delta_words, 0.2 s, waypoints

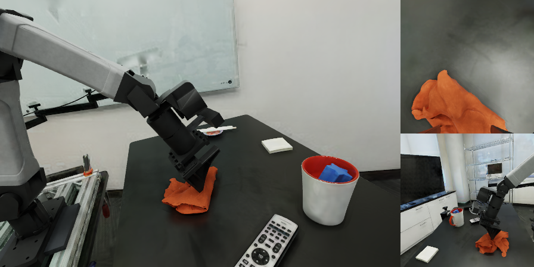R -64 303 401, 40 90 19, 43 0 -90, 72. Camera 354, -6 40 91, 99 15 0

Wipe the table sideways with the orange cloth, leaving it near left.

R left 9 down 18 tipnear 1 cw 1 tipleft 3 open 2
